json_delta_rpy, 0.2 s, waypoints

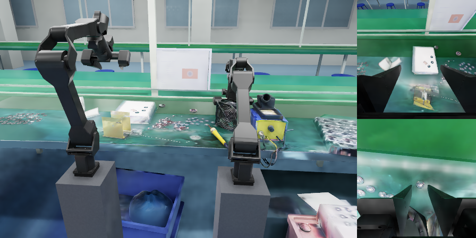R 484 -273 26, -1 -1 -100, 9 -100 1, 33. L 352 261 273, 74 3 -67, 2 -100 -1, 86. Camera -655 -105 462, 92 8 -38, 8 -100 0

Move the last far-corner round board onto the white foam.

{"right": {"position": {"x": -1.9, "y": 0.2, "z": -8.0}, "rotation": {"roll": 0.2, "pitch": 0.6, "yaw": 0.1}}, "left": {"position": {"x": 0.0, "y": 0.0, "z": 0.1}, "rotation": {"roll": 0.0, "pitch": -0.1, "yaw": 0.1}}}
